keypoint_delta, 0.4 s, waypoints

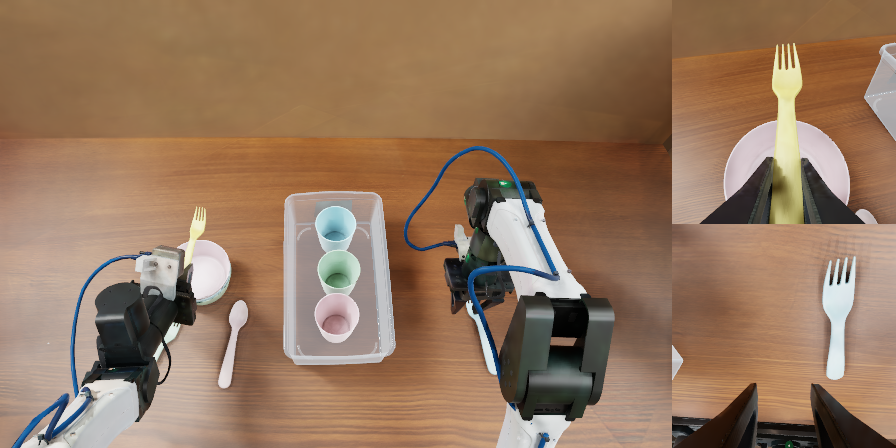R 242 846 296, -5 95 -31, 100 5 0, 35. L -240 807 345, 17 42 89, 98 -1 -18, 18. Camera 933, 2 88 48, 100 -2 0

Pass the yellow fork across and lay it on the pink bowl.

R531508495524504490531498513 L495504502490501500525500495
